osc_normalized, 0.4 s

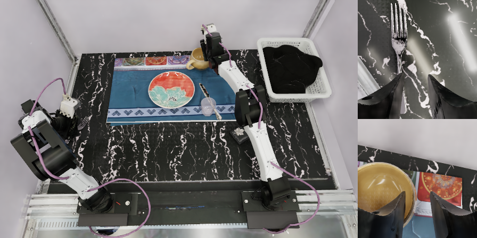R 690 -136 92, 89 3 -45, 14 -97 21, 31. L 288 463 63, 50 -26 -83, -46 -89 -1, 31. Camera -196 4 982, 50 2 -87, -1 -100 -3

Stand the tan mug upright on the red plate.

[0.013, 0.007, -0.038, -0.006, 0.002, 0.001, 0.28, 0.053, 0.084, -0.002, 0.010, 0.023, 0.008, 0.29]
